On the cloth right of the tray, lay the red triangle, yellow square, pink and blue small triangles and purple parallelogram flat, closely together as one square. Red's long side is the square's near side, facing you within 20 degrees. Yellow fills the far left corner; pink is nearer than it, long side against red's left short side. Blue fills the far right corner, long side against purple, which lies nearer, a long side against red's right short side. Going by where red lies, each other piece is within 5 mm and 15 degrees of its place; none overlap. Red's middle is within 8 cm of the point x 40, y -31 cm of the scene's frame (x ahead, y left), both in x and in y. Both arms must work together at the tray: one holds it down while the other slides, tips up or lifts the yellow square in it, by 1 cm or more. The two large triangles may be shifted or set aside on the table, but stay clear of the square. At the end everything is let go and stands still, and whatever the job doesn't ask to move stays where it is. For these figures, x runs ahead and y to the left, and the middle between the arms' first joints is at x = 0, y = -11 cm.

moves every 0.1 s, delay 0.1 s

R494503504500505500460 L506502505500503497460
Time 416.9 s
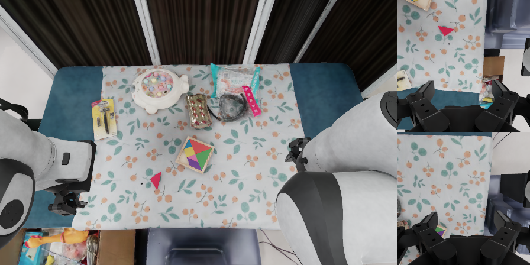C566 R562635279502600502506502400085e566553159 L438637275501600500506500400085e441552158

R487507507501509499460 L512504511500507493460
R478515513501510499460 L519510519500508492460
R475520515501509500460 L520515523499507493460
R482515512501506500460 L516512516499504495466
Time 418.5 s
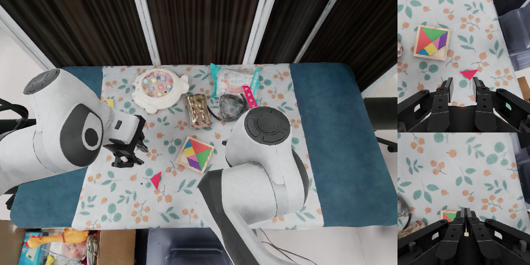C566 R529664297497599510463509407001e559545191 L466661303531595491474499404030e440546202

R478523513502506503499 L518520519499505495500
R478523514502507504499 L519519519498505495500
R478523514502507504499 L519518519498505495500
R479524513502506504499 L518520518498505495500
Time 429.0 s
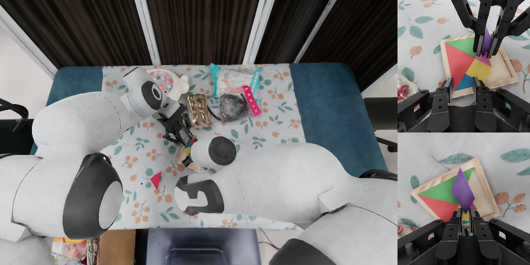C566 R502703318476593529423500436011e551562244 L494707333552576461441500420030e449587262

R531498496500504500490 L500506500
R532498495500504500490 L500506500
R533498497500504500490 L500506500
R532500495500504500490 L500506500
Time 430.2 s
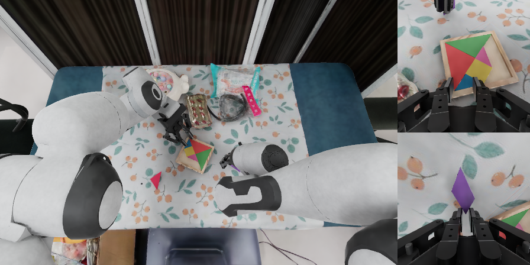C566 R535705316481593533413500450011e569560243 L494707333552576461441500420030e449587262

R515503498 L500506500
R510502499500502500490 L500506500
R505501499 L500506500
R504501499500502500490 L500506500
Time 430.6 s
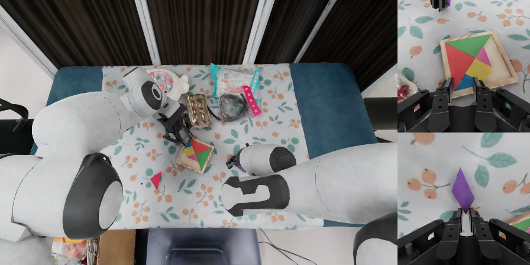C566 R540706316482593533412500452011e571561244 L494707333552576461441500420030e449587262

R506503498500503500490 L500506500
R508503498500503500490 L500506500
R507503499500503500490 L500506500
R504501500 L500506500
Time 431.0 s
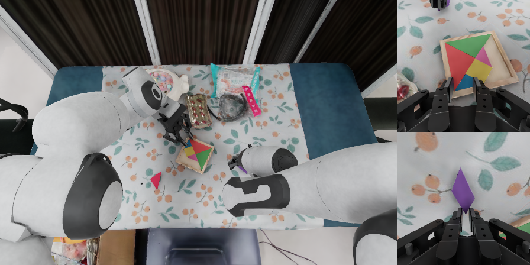C566 R542707316483593534410500455011e571561244 L494707333552576461441500420030e449587262

R502501500 L500506500
L500506500
L500506500
L500506500
L500506500
L500506500
L500506500
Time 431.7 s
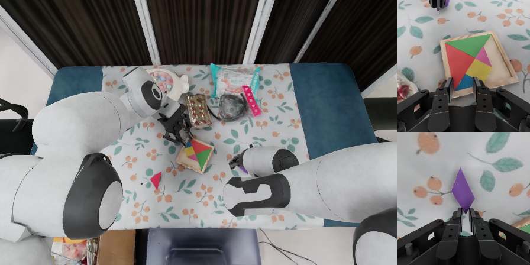C566 R543708316483593534410500456011e571561244 L494707333552576461441500420030e449587262

L500506500
L500506500
R500501499 L500506500
R500502499500502500490 L500506500
R500504499 L500506500
R499506499 L500506500
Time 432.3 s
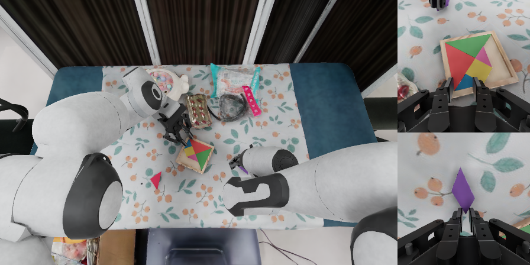C566 R543708315484593534409500458011e571562245 L494707333552576461441500420030e449587262

R500505499 L500506500
R501503500 L500506500
L500506500
L500506500
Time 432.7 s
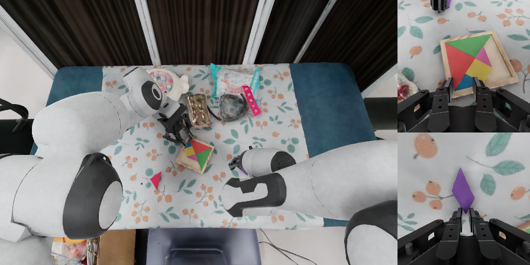C566 R543710315484593534409500458011e571562246 L494707333552576461441500420030e449587262

L500506500
L500506500
L500506500
L500506500
L500506500
L500506500
R500500500500500500514 L500506500
R500500500500500500507 L500506500
R500494500500500500507 L500506500
R500488500 L500506500
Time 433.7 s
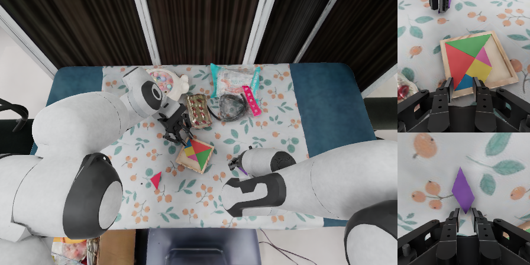C566 R543709315484593534409500458017e570562245 L494707333552576461441500420030e449587262

R490485502497500500500 L500506500
R480487502493501500500 L500506500
R467491506493501500500 L500506500
R465493508495501500500 L500506500
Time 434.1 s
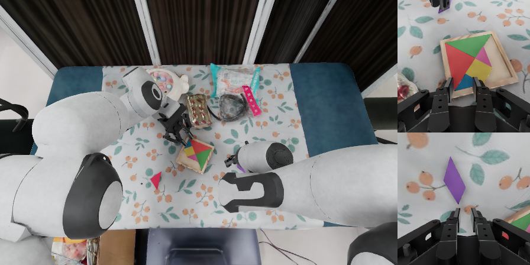C566 R535704317484595528409497458017e565559241 L494707333552576461441500420030e449587262

R471496506496502500500 L500506500
R473497506496502499500 L500506500
R470497508497501499500 L500506500
R465497507498501499500 L500506500
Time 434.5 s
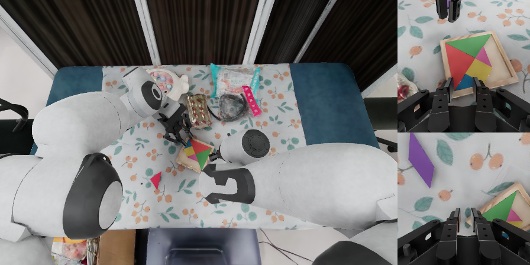C566 R522703319485596524408495460017e555559240 L494707333552576461441500420030e449587262

R466500507 L500506500
R469503508499502499500 L500506500
R467503509499502499500 L500506500
R467504509499501498500 L500506500
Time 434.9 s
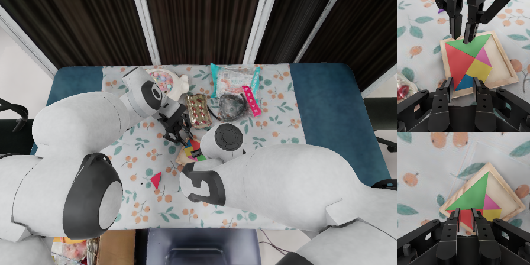C566 R507704322486596523408495462017e545561241 L494707333552576461441500420030e449587262

R468505509500501497500 L500506500
R479504506 L500506500
R487504504502502498500 L500506500
R492504504502502498500 L500506500
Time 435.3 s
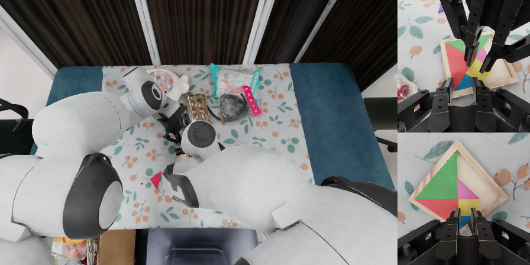C566 R497706324489596524407498464017e536565241 L494707333552576461441500420030e449587262

R494506503 L500506500
R495508500 L500506500
R502506501 L501506500
R502503501 L501506500
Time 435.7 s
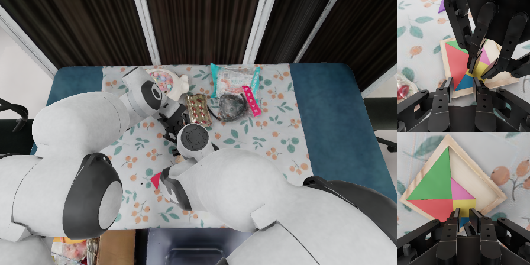C566 R495708324490596526407500464017e533567241 L494707333552576461440500420030e449587262

R500503498 L501506500
R498503497 L501506500
R498503494 L501506500
R499503492 L501506500
R500503489 L501506500
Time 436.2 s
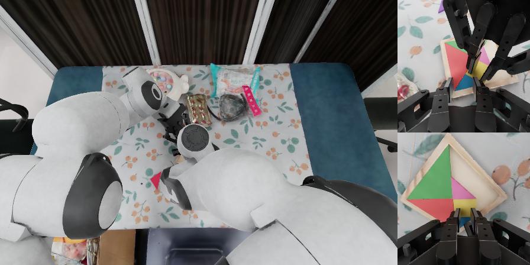C566 R495708324490596526407500464017e533567241 L494707333552576461440500420030e449587262

R501503486 L501506500
R501503486 L501506500
R500503488 L501506500
R497503490 L501506500
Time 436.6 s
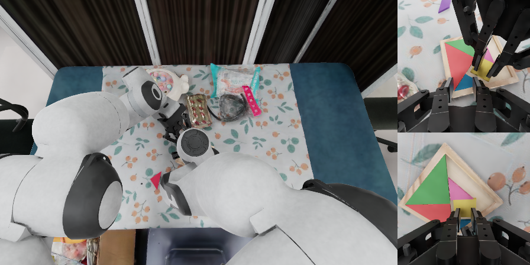C566 R494708321490596526407500464017e533566240 L494707333552576461440500420030e449587262

R495503491 L501506500
R496503493 L501506500
R498502495 L501506500
R501499497 L501506500
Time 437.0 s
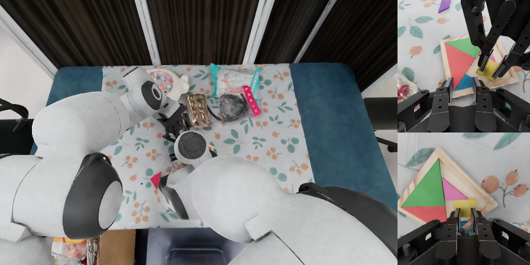C566 R493708320490596526407500464017e532566239 L494707333552576461440500420030e449587262

R502496497 L501506500
R502496497 L501506500
R501497498 L501506500
R501499499 L501506500
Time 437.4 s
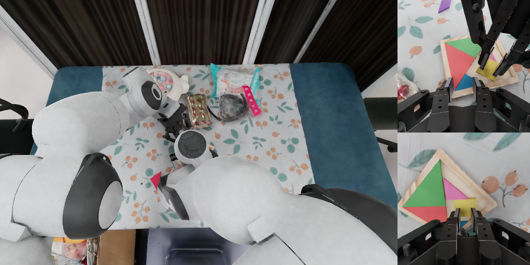C566 R493707319490596525407500464017e532565238 L494707333552576461440500420030e449587262

R501499499 L501506500
L501506500
L501506500
L501506500
L501506500
L501506500
L501506500
L501506500
R500500498500500500523 L501506500
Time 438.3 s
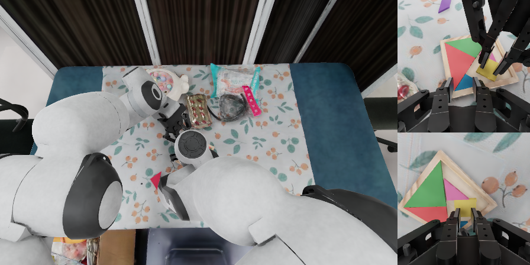C566 R493707319490596525407500464017e532565238 L494707333552576461440500420030e449587262

R501500497500499500523 L501506500
R502500496500498500519 L501506500
R502500497501498500511 L501506500
R501503499 L501506500
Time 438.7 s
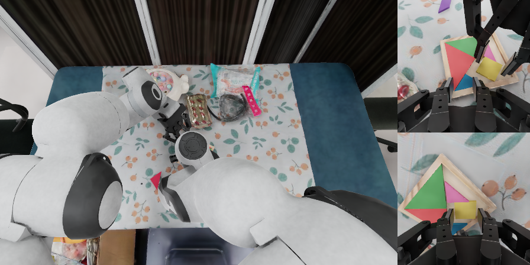C566 R494707318490596525407500463040e533565238 L494707333552576461440500420030e449587262

R500506500 L501506500
R499506501 L501506500
R499505502 L501506500
R499504502 L501506500
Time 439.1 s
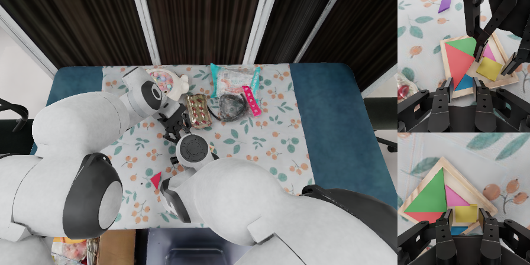C566 R494709317490596525407501462040e532565239 L494707333552576461440500420030e449587262

R499503501 L501506500
R499502501 L501506500
R499501501 L501506500
L501506500
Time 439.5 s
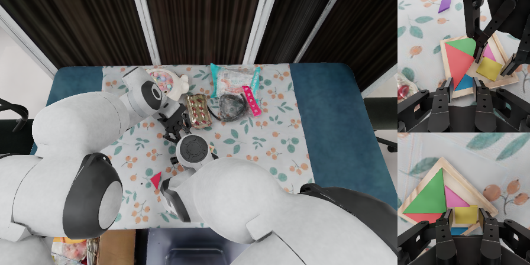C566 R494709317490596526407500462040e532566239 L494707333552576461440500420030e449587262

L501506500
L501506500
L501506500
L501506500
L501506500
L501506500
R500500500500500500460 L501506500
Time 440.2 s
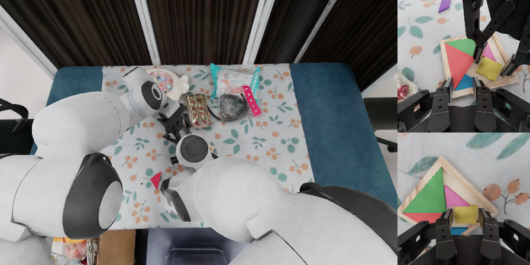C566 R494709318490596526407500462040e532566239 L494707333552576461440500420030e449587262

R500500500500500500460 L501506500
R500500500500500500464 L501506500
R500500500499500500468 L501506500
R500493500499500500468 L501506500
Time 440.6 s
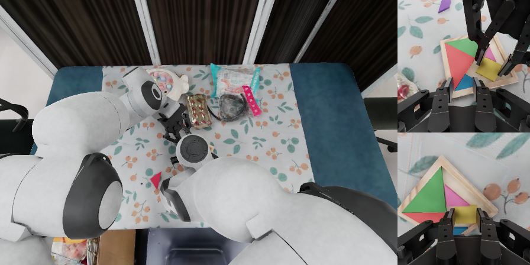C566 R494709318490596526407500462032e533565239 L494707333552576461440500420030e449587262

R500487500500500500468 L501506500
R506485498500492499490 L501506500
R512490496499484498490 L501506500
R523495496498482499490 L501506500
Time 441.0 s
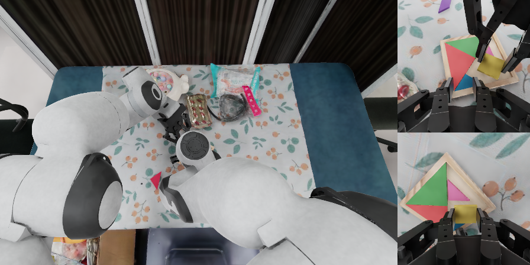C566 R495705317488597523413501452032e537563238 L494707333552576461440500420030e449587262

R527494498499482499490 L501506500
R528494494499482500490 L501506500
R526496492498482500490 L501506500
R528498494498482500490 L501506500
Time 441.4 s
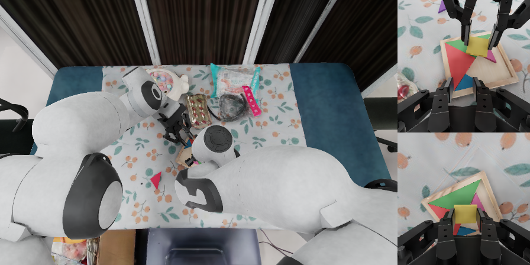C566 R507704316484597518429501430032e550560241 L494707333552576461440500420030e449587262

R529498496499482500490 L501506500
R527498494499481500490 L501506500
R528499493499481500490 L501506500
R529501494499482501490 L501506500
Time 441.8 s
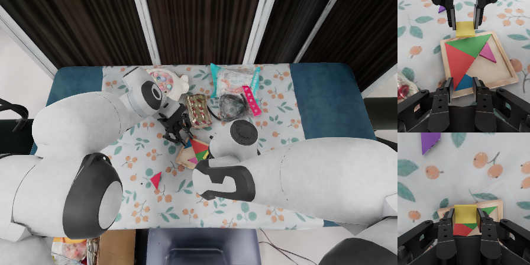C566 R519704315480597511451500413032e563559242 L494707333552576461440500420030e449587262

R528502495500482502490 L501506500
R525504494500483502490 L501506500
R521504495500486501490 L501506500
R516503496500489501490 L501506500
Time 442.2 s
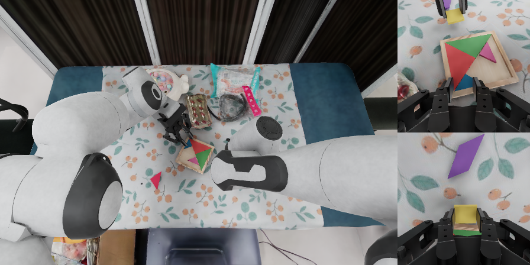C566 R530705313476597506474499403032e573559242 L494707333552576461440500420030e449587262

R513503497500490501490 L501506500
R511504497500491501490 L501506500
R509504498500492500490 L501506500
R506502499500493500490 L501506500
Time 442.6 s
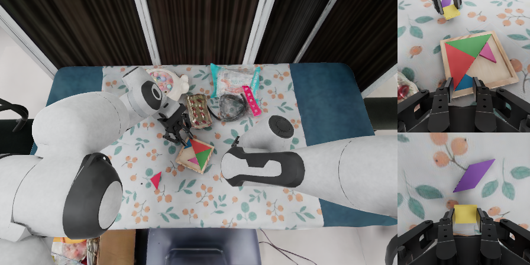C566 R535707313474596503487500401032e578560242 L494707333552576461440500420030e449587262

R506501499500494500490 L501506500
R507502499500491501490 L501506500
R507504498500487501490 L501506500
R505504499500488501490 L501506500
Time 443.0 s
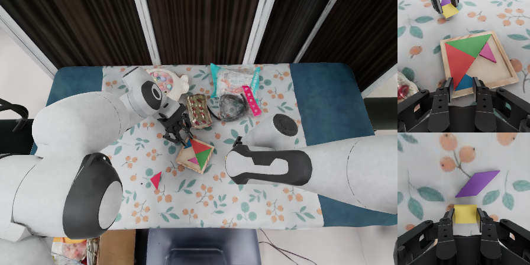C566 R537707312473596500501500400032e581561242 L494707333552576461440500420030e449587262

R503502500500494501490 L501506500
L501506500
L501506500
L501506500
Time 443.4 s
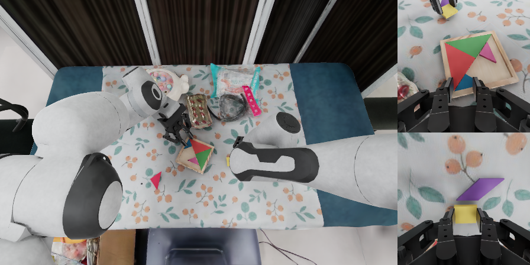C566 R538708312472596499506500400032e583562243 L494707333552576461440500420030e449587262

L501506500
L501506500
L501506500
L501506500
R502501500500501499490 L501506500
R503503500 L501506500
R502505500 L501506500
R500506501 L501506500
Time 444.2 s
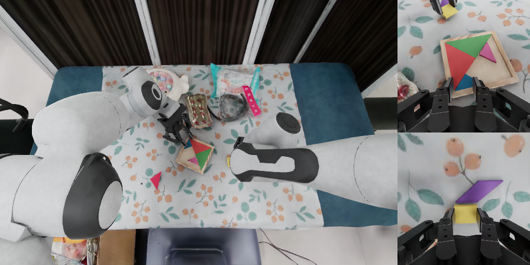C566 R539709312472596498506500400032e583563243 L494707333552576461440500420030e449587262

R500505501 L501506500
R500503501 L501506500
R500501501 L501506500
R500501501 L501506500
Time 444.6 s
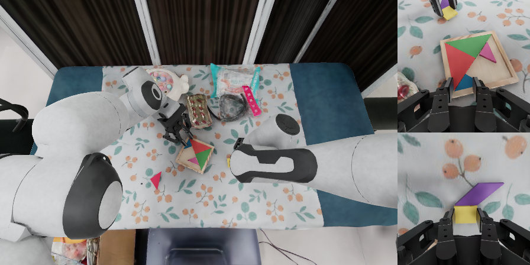C566 R539710312472596499505500400032e583563244 L494707333552576461440500420030e449587262

L501506500
L501506500
L501506500
L501506500
L501506500
L501506500
L501506500
L501506500
R500500500500501500514 L501506500
R500499500500501500507 L501506500
R500493500500500500507 L501506500
R500487500500500500507 L501506500
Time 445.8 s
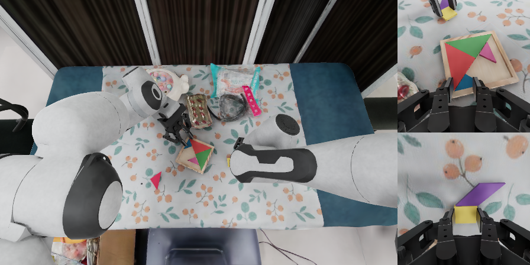C566 R539710312472596499505500400039e583563244 L494707333552576461440500420030e449587262

R491485500 L501506500
R482488499499501501500 L501506500
R469492499 L501506500
R466493501 L501506500
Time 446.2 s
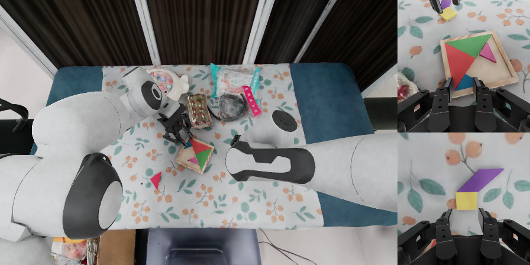C566 R532705312471596498504500400039e580561242 L494707333552576461440500420030e449587262

R473494502500502500500 L501506500
R474496502 L501506500
R473498502 L501506500
R470499502500501501500 L501506500
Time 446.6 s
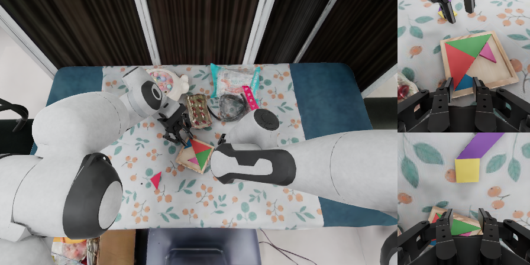C566 R520703313471596499503500400039e575561244 L494707333552576461440500420030e449587262

R467500502 L501506500
R472502502 L501506500
R472503503500501501500 L501506500
R482501502 L501506500
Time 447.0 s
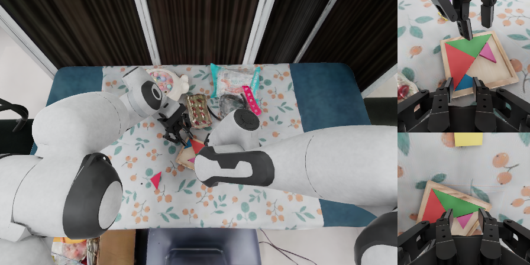C566 R506704313470595499502500400039e570563247 L494707333552576461440500420030e449587262

R489502502 L501506500
R490503502500501500500 L501506500
R484503501 L501506500
R486502501500501501500 L501506500
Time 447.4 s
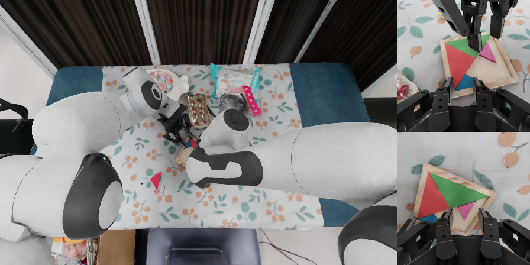C566 R500705313469595499502500400039e567565249 L494707333552576461440500420030e449587262

R493501502 L501506500
R496501502 L501506500
R494502501 L501506500
R493502501500501501500 L501506500
